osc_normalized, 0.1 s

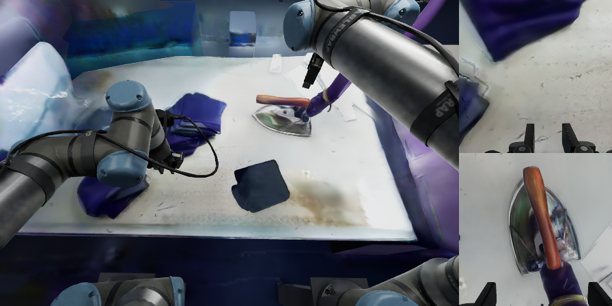R 623 -231 259, 10 1 -100, 92 -38 9, 88. L 361 205 126, -1 0 -100, 1 -100 0, 30. Camera 76 2 746, 49 2 -87, 2 -100 -1

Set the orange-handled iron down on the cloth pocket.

[0.058, 0.039, -0.100, -0.006, 0.036, 0.089, -1.00, 0.000, 0.000, 0.000, 0.000, 0.000, 0.000, 0.32]
